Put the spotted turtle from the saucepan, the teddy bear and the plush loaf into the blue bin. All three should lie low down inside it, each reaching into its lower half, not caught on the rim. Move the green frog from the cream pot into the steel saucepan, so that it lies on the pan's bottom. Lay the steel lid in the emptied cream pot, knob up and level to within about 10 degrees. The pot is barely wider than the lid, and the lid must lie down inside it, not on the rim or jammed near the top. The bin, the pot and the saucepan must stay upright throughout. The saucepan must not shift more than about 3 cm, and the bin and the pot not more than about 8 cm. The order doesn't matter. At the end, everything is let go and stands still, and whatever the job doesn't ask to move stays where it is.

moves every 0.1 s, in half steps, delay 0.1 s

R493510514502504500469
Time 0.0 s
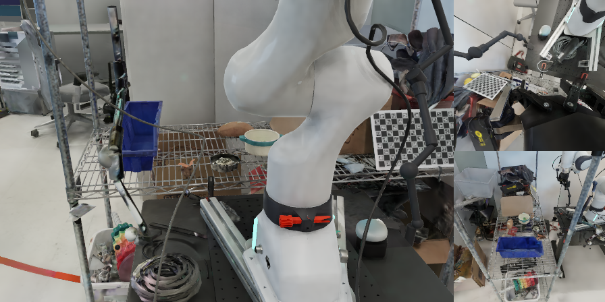C524 R550554487528595487410522463088e529460380

R485522527502508502469
R467544550506518504472
R450562571508526506481
R429584594510534509491
R416600612510540509500
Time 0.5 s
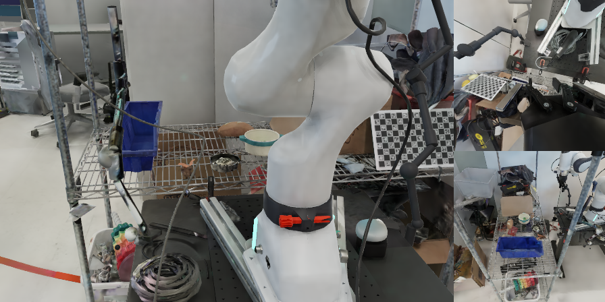C524 R545561494525596488406521472056e529458389

R407610621509546511500
R403618627509548511500
R401620629511550513500
R401620631511550513500
R401620629511550513500
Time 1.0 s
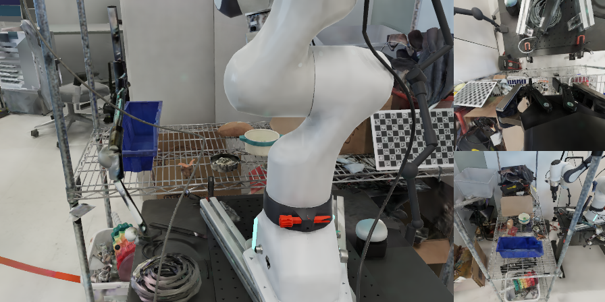C524 R529582513516598490401516500057e528458415

R401618629511550513500
R401618629511550511500
R401620629511550511500
R401620629511550511500
R401620629511548513500
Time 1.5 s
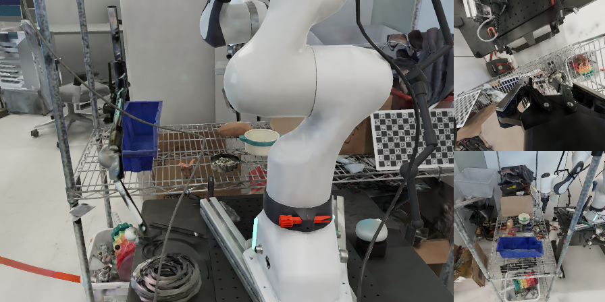C524 R512603533507600494405509530057e525467441

R412616617511544511500
R420612608509540511500
R441600587508534508500
R456590570508528506500
R476568545506518502500
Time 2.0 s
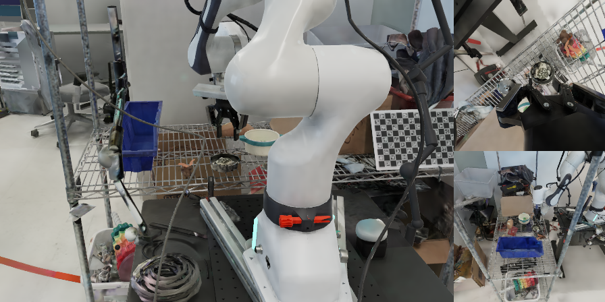C524 R499623548500600498414501550057e521481460

R489550523504512500500
R495526514504508500500
R497508512504506500500
R497498514504504500500
R497494512
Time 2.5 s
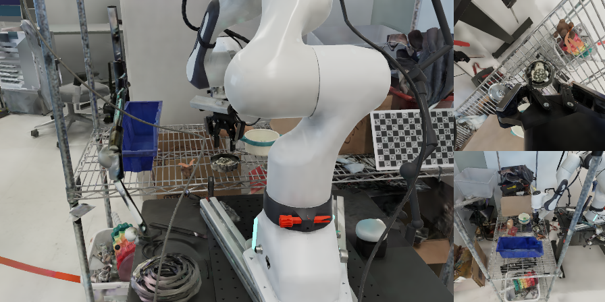C524 R497630549500600498415501553057e520486465

R497496512
R497496510
R498496508
R498498506
hold
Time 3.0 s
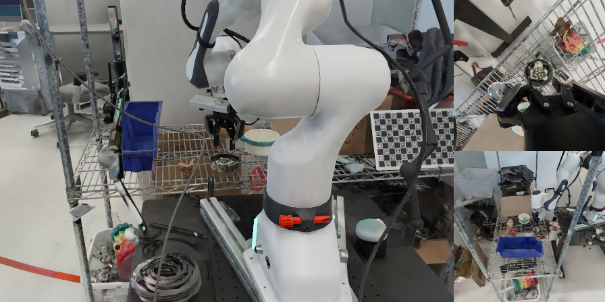C524 R497629551500600500416500554057e520486465

hold
hold
hold
R501510486500504500500
R499520472500508500500
R499540476500508500500
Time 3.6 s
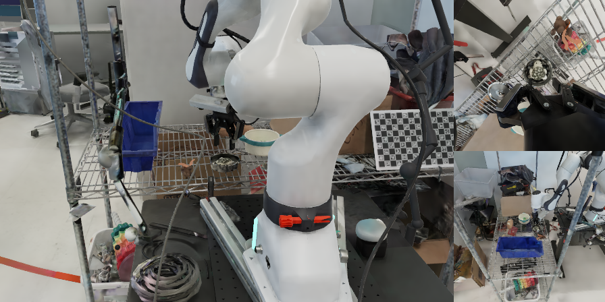C524 R497630551500600500417500556057e519487465

R497558484
R498564494
R498568502
R498560506
R495552510
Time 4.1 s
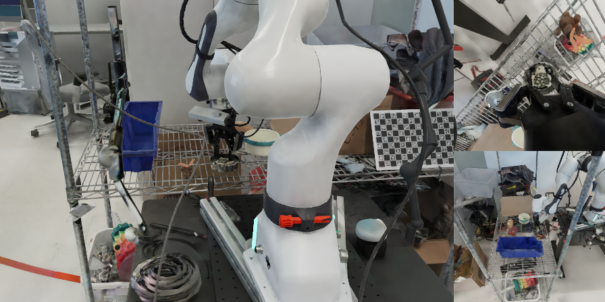C524 R497640548500600500418500558057e518491468

R496538504
R498528498
R498518496
R498510498
R498506498
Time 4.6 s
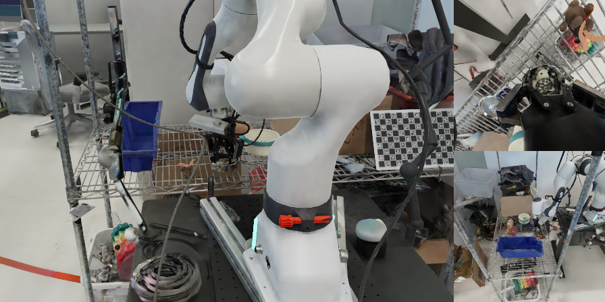C524 R497645549500600500419500558057e517495471

R498506498
R498506498
R500506498
R500506498
R500506498
R500506498
R500506498
R500506498
R500506498
R500506498
R500504498500498500460
R500504498500498500460
R502506496498500500460
R504506494498500500460
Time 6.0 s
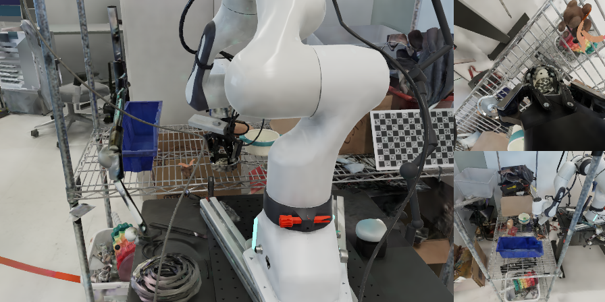C524 R496644549500600501418499558051e517495470

R504506494498500500460
R504506494498500500460
R504506494
R504506494
R504506494
R504506494
R504506494
R504506494
R504506494
R504506494
R504506494
R505490488
R507476484
R503444484
R499412484
R476380493498504500490
R456356500496508500490
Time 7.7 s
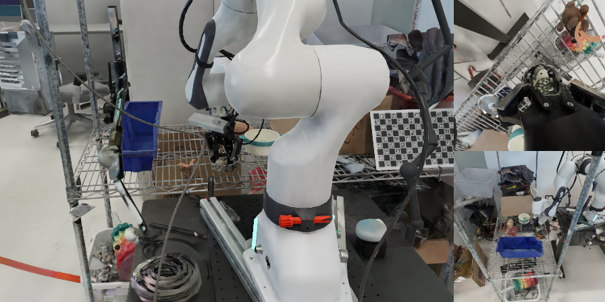C524 R496641550500600502419499558051e516492469

R422346502496516500490
R396348502494520500490
R378354504494524500490
R370360505494526500490
R363374507494528500490
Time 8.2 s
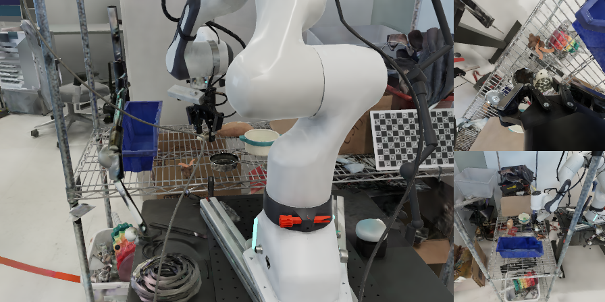C524 R476618553500600502426499567051e511485462

R359384509496528500490
R355408510496530500490
R351428514496530500490
R357458516494530500490
R365484521494528500490
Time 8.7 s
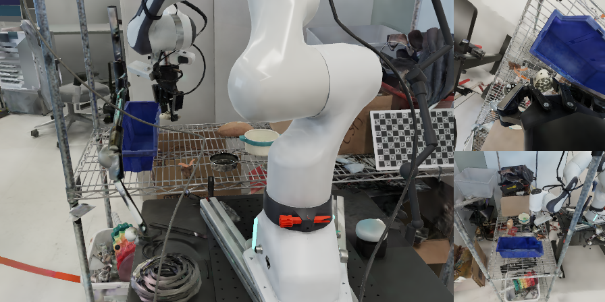C524 R448604554500600502439498579051e501487459

R381502524494524500490
R394510526494522500490
R417524526494518500490
R433534522496514500490
R459556520496510500490
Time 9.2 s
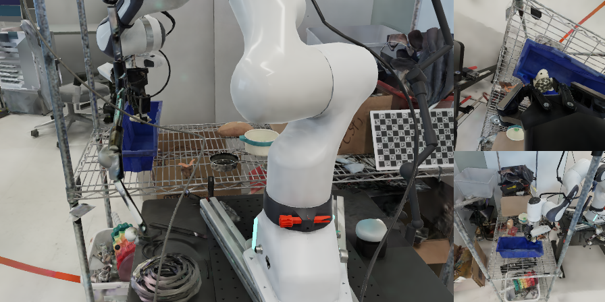C524 R427610557500600502449498586051e491499463

R477576515496506500490
R491588514
R495592516
R495584516
R493572516
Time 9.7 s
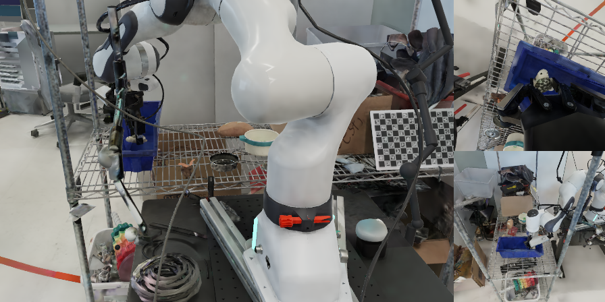C524 R425630556501600500450501587051e486512467

R493554516
R491540518
R495520512
R500508508
R500492506
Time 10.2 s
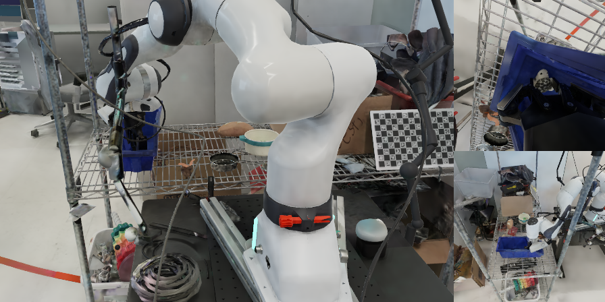C524 R425643556501600500450501587051e485521469

R500482508
R500478508
R500478506
R500478506
R500478506
R502478506
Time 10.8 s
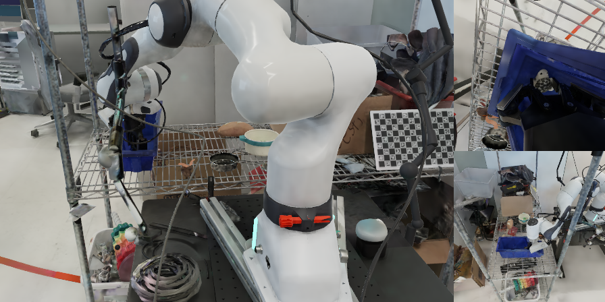C524 R425644557500600500451500587051e485521469

R502480504
R502482502
R502486498
R504492494
R504498492
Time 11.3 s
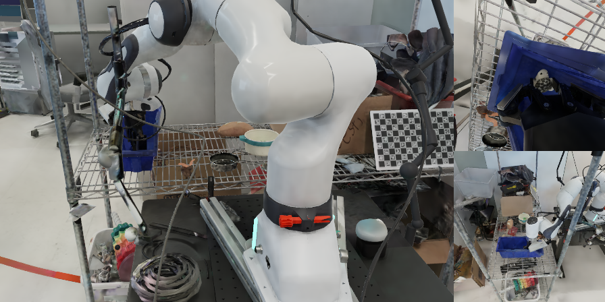C524 R425641558499600501452498587051e485520469

R507502490
R507502490
R506502492
R504500494
R502498496
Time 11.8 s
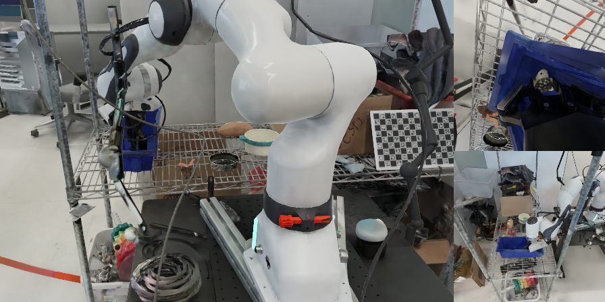C524 R425641557500600500452500587051e485520469

hold
hold
hold
hold
hold
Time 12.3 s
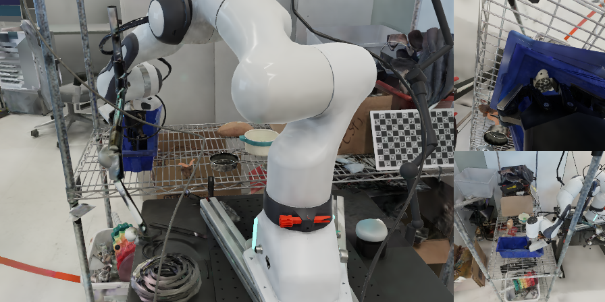C524 R425641557500600500451500587051e485520469

hold
R500500500500500500514
R500498500500500500512
R500498500500500500512
R500496498500500500506
R502480496
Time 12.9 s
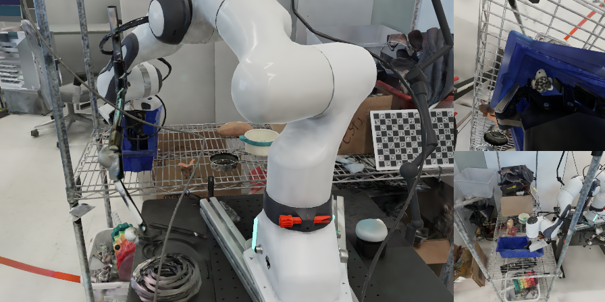C524 R425641557500600500451500587063e485519469

R504466492
R506428492
R507396490
R519360485
R531334476
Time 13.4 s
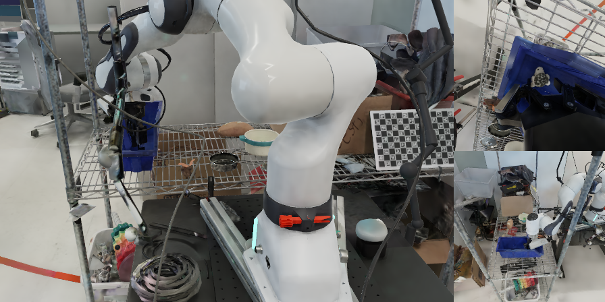C524 R426629557500600501451499587063e487510466

R550350465498476500500
R562376455498452500500
R579414444498430500500
R589442439500418500500
R595468439502414498500
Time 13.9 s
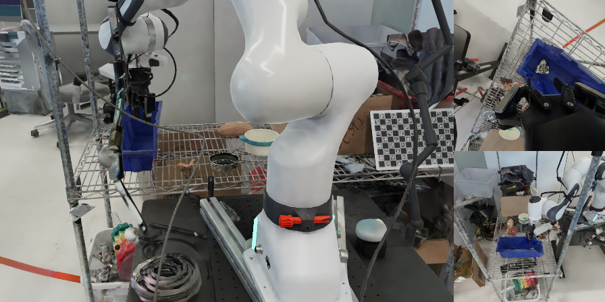C524 R435605551499600498428501570063e495491460

R595484443504414498500
R595510445508410500500
R593530447508408500500
R597562447510404503500
R601584447510404503500
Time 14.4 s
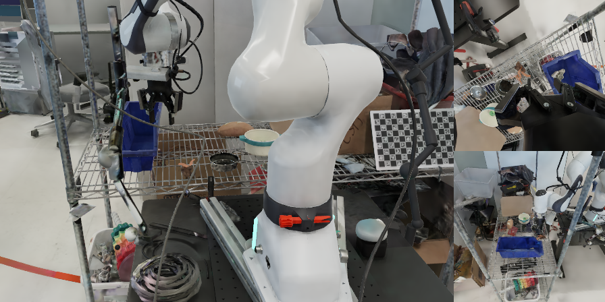C524 R453607539500600496402501521063e506480455

R588592457510408503500
R574592466508414502500
R547578480508432502500
R524568495510448503500
R501556516510466505500
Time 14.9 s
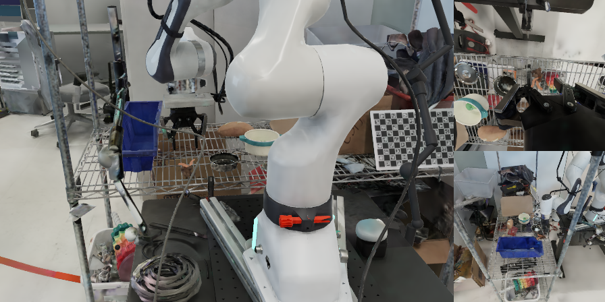C524 R469624529501600496404500473063e512479456

R486550531510480505500
R480534537508490504500
R482524539508494502500
R482514541508496502500
R482510543510496503500
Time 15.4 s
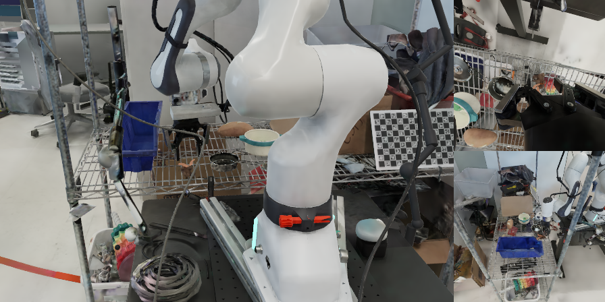C524 R469629527501600496406500466063e512481458

R482510541510496503500
R482510541508498502500
R484510533506498502500
R489510523
R493508514
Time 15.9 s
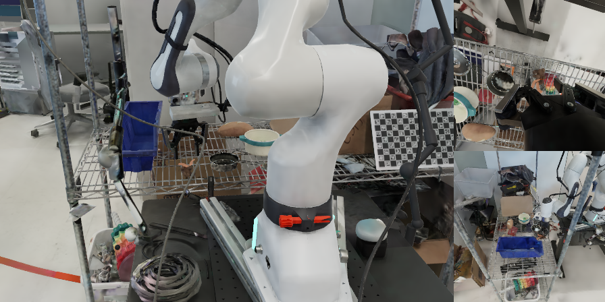C524 R468629532500600499407500463063e512483460

R498504504
hold
R500494496
R500494496
R502494496
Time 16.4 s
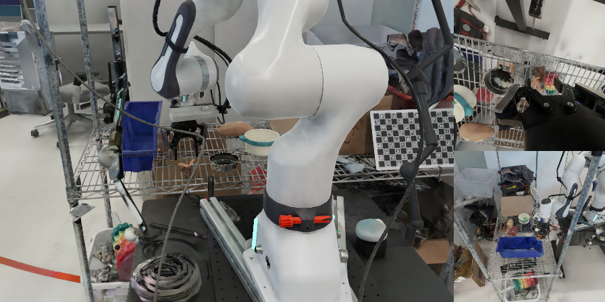C524 R467630533500600499407499464063e512484461

R504494496
R504494496
R504494496
R504494496
R504494496
R504496496
R504498494
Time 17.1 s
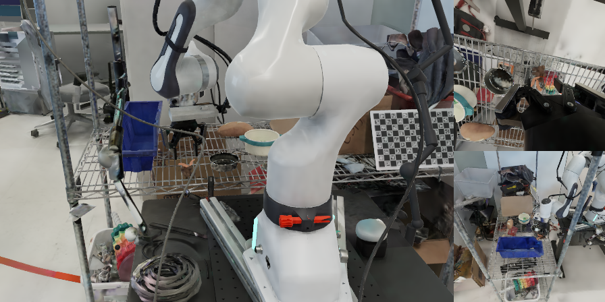C524 R467630534500600500407499464063e512484461

R504498494
R504500494
R502500494
R502500496
hold
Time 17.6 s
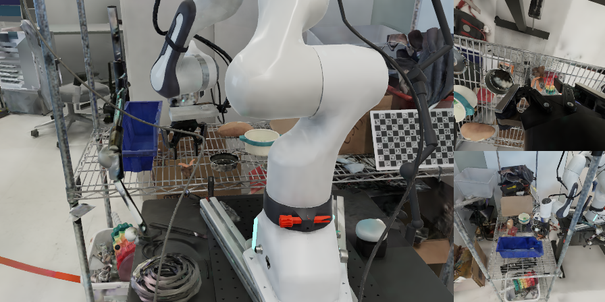C524 R467630533500600499407500464063e512484461

hold
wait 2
R500516502500504500500
R498530502500508500500
R498550504500508500500
R494568508
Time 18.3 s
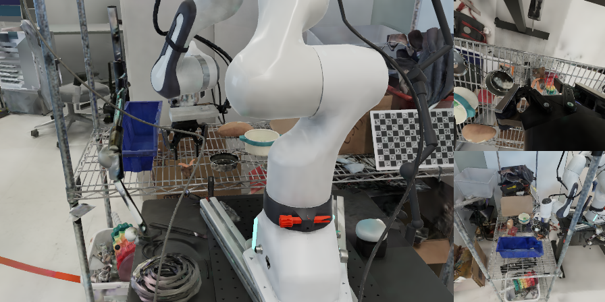C524 R468631532500600499406500467063e512484461

R489574511
R485574515
R485562513
R487552511
R489536513
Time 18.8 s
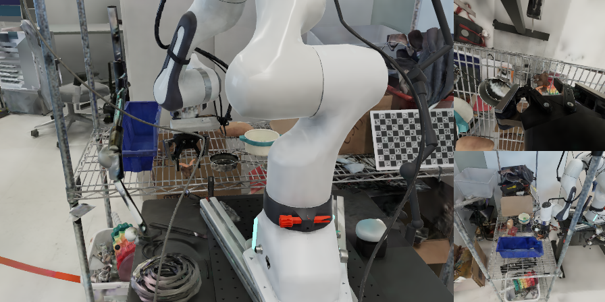C524 R469640530500600498405500468063e511488464

R489526517
R487520517
R487518519
R487518517
R487518517
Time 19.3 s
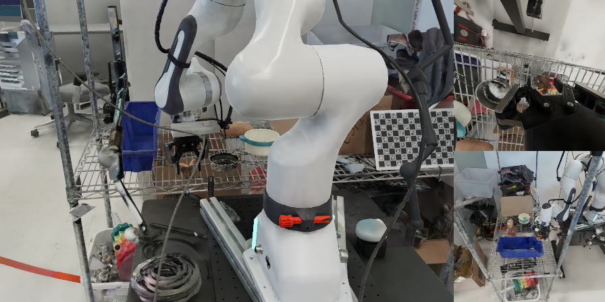C524 R469641530500600498405500468063e510490465

R487516515
R491514512
R496508508
R500504504
hold
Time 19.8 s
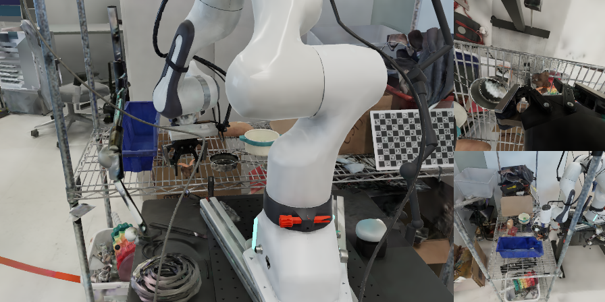C524 R467644532500600499405500468063e509492466

R502496500
R500496498
R500496498
R500496496
R500496496
R500496496
R500496496
R500496496
R500496496500500500460
R500494496500500500460
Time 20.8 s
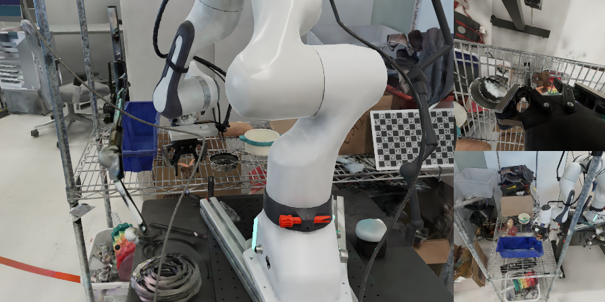C524 R467644532500600500405500468059e509492467

R502494496500500500460
R502496496500500500460
R502496496500500500460
R502496496500500500468
R502498494500500500472
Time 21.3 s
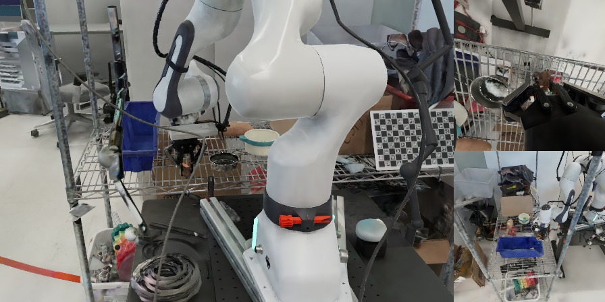C524 R467643533500600500405500468028e509492466

R502498496500500500472
R500500496500500500472
hold
hold
hold
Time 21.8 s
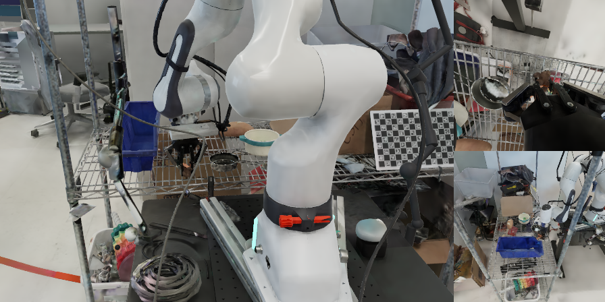C524 R467643532500600500405500468028e509490465

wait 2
R500484498
R502470494
R504438492
R507410490
R500384502
R493366510
R481372525496482498490
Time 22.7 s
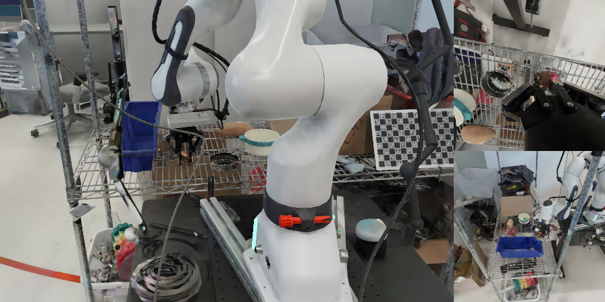C524 R466629534500600503406501467027e511484460

R468384534498462496490
R451398549500440494490
R438406565502428492490
R430412580505420490490
R423416590505416490490
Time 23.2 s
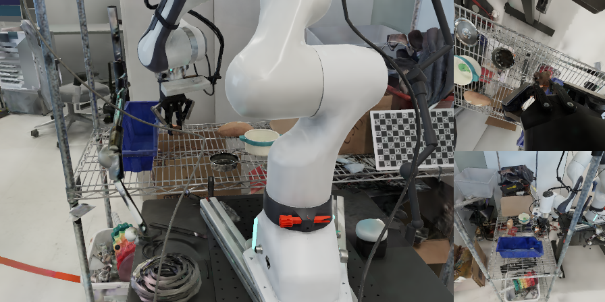C524 R457608542502600508421506440027e511478455

R421434594505418490490
R419456596503420490490
R421488594503424490490
R423508594503426490490
R421530594503428490490
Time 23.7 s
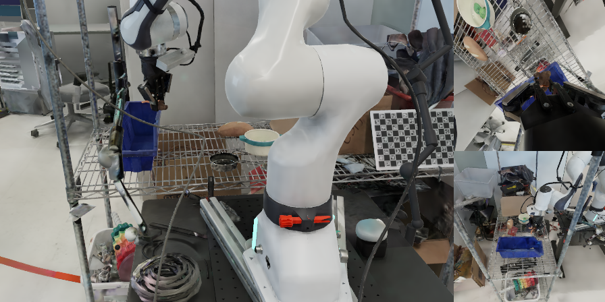C524 R443595555502599516458516411027e508483458

R419540594503428490490
R423550590500432492490
R429554584500436492490
R442566575500448494490
R452574566500458494490
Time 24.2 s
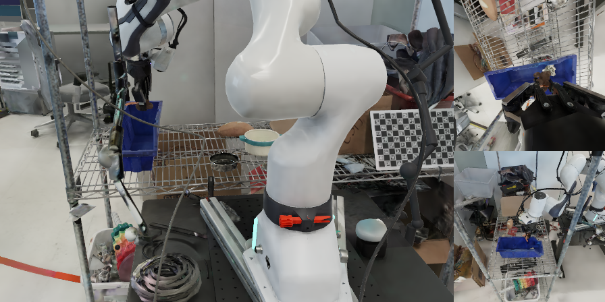C524 R430601568499598521496521402027e503496467

R467598550498474496490
R476618541496484498490
R486632531496490498490
R492638530498494500490
R494630530
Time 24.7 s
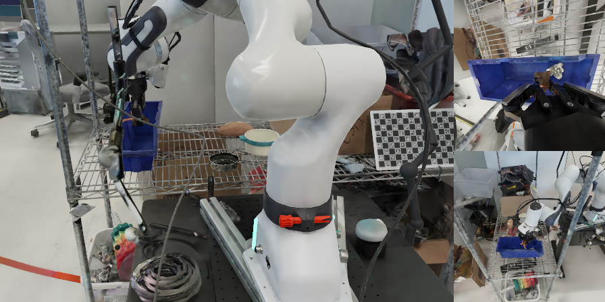C524 R426619571499598520506520402027e499510473

R495620528
R495600528
R495584526
R499564520
R503552512
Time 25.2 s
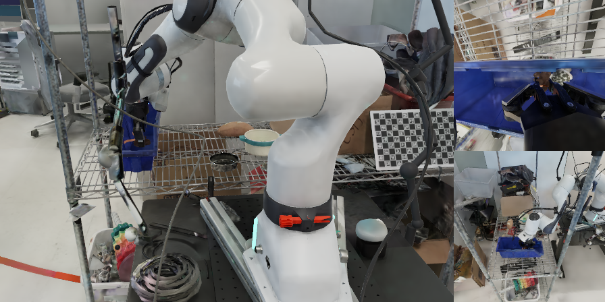C524 R426635571498598519506519402027e497520475

R505536512
R505524514
R505518514
R505514514
R505516514
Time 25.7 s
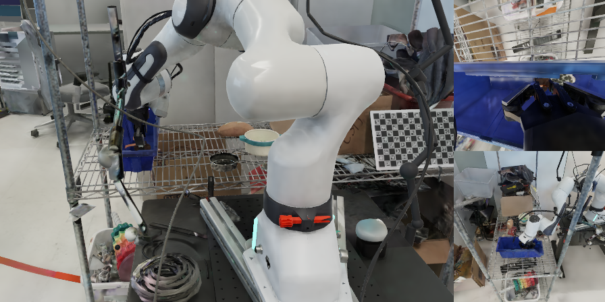C524 R426638571498598520507520402027e496523476

R505516514
R503514512
R499512510
R498508506
R496504504
hold
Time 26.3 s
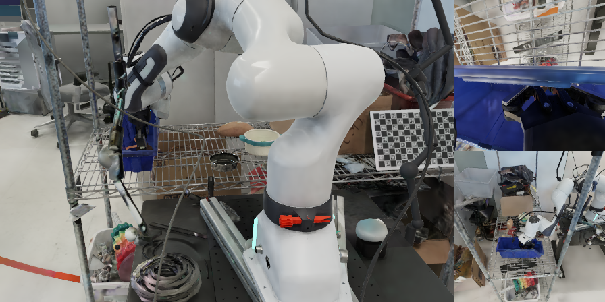C524 R427640573498598520508520402027e496525476

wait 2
R502498496
R502498496
R502498496
R502498496
R502498496
R502498496
R502498494500500500519
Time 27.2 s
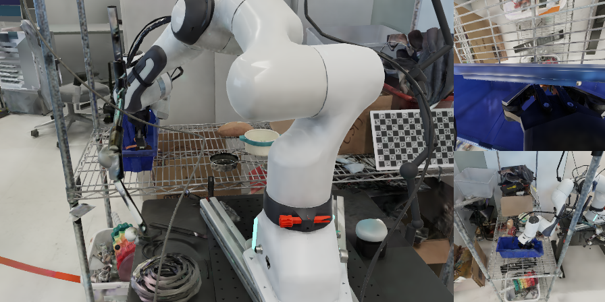C524 R426640573498598521508521402026e496526476

R504496494500500498519
R504496494500500498519
R504494492500500498512
R505478490
R507464486
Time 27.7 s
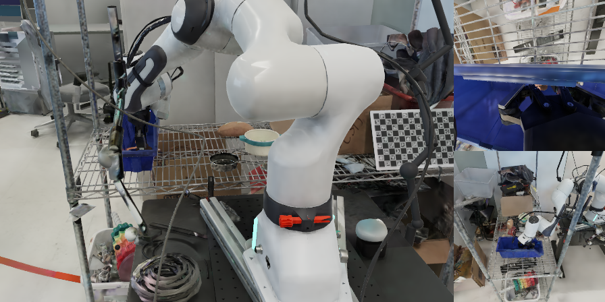C524 R426640573498598521508521402045e496524476

R509426486
R509394482
R513358481
R517334475
R533340476494500496500
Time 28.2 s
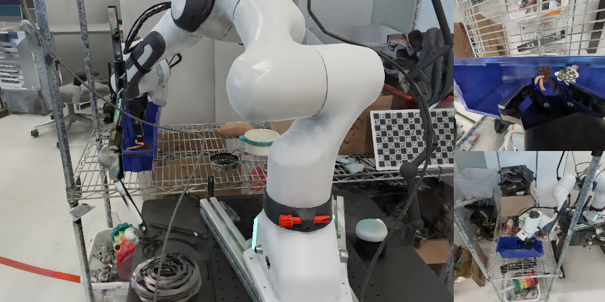C524 R425623575497597523507523403045e497516474

R547356478494500496500
R582400494500500494500
R614438508506502492500
R647470524511504489500
R668484539517506489500
